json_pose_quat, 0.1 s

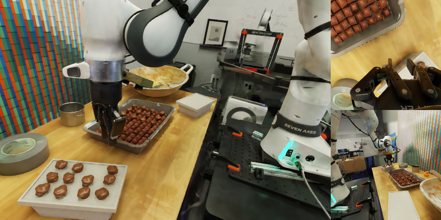R 483 340 112, -3 2 -100, -92 38 4, 35. Camera 194 665 417, 34 -83 -44, -90 -42 11
{"arm": {"position": [0.483, 0.340, 0.112], "rotation": [0.010, 0.557, -0.830, -0.016], "gripper": 0.035}}

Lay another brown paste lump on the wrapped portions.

{"arm": {"position": [0.440, 0.403, 0.115], "rotation": [0.000, 0.550, -0.835, -0.001], "gripper": 0.034}}
